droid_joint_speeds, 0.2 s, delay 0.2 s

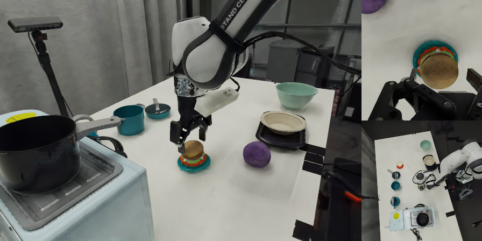R joints -4 21 5 -124 -1 144 13, 562 14 61, -3 1 -100, 19 98 1, 88. Camera 275 499 441, 49 -74 -46, -84 -54 -4

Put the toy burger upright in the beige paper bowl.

[-0.01, 0.01, 0.00, -0.01, 0.01, 0.02, -0.02, 0.00]
